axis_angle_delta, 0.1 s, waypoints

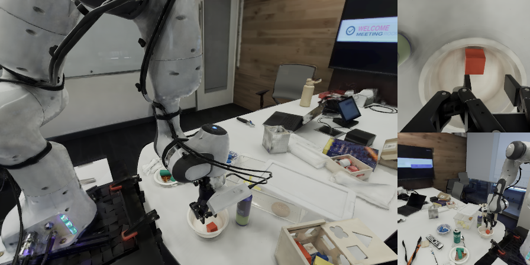R 391 -132 86, -2 2 -100, -100 -2 2, 46. Camera 136 -516 652, 45 77 -46, 86 -51 -2

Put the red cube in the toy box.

position: 0.9 -0.5 0.0; rotation: -0.80 -0.38 -0.46 1.7; gripper: 4.5
